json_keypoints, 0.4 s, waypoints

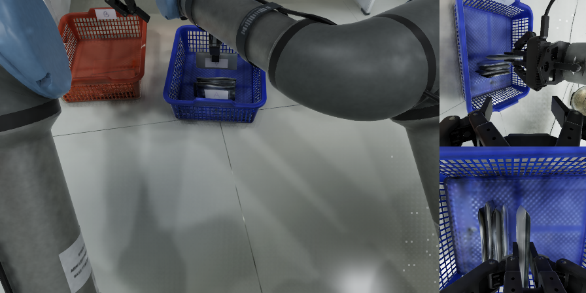R 755 -11 113, 1 0 -100, 100 -7 1, 14. L 718 123 276, -4 -71 -71, -3 -70 71, 78. Camera 0 -3 703, 60 -2 -80, -1 -100 2
{"right": {"points": [753.7, -11.2, 232.6, 737.4, -9.7, 112.5, 771.8, -12.0, 112.7]}, "left": {"points": [722.7, 207.8, 360.5, 716.6, 88.4, 310.6, 719.9, 157.5, 241.1]}}

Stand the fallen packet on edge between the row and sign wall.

{"right": {"points": [752.6, -10.9, 199.8, 742.9, -10.4, 79.7, 763.2, -11.8, 79.8]}, "left": {"points": [722.7, 207.8, 360.6, 716.6, 88.2, 310.7, 719.9, 157.6, 241.0]}}
